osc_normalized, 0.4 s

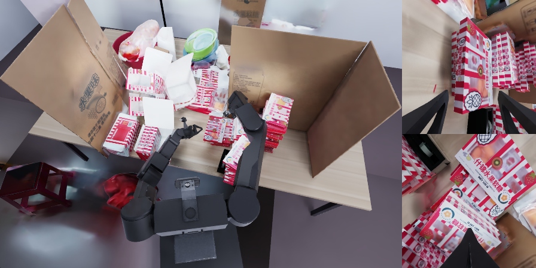R 597 -310 261, -6 11 -99, 88 47 0, 0. L 597 -76 149, 36 -80 -47, -18 -56 81, 62. Camera -158 -43 1390, 50 -3 -86, -11 -99 -2

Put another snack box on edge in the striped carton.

[0.000, 0.000, 0.000, 0.000, 0.000, 0.000, 0.99, 0.001, -0.044, -0.043, -0.045, 0.012, -0.003, -0.26]
